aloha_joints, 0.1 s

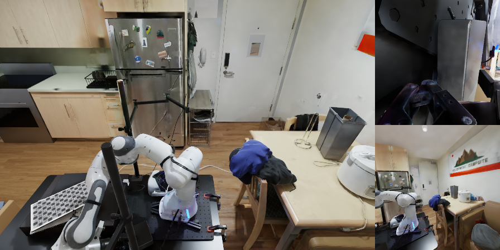R joints 150 78 64 -109 -43 76 -46, -182 273 5, 38 -77 -51, 20 -47 86, 61. Camera -669 11 1017, 84 -3 -54, -3 -100 0
[2.624, 1.363, 1.109, -1.901, -0.758, 1.320, -0.809, 0.70]

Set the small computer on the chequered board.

[2.500, 1.332, 1.184, -2.036, -0.756, 1.374, -0.772, 0.70]
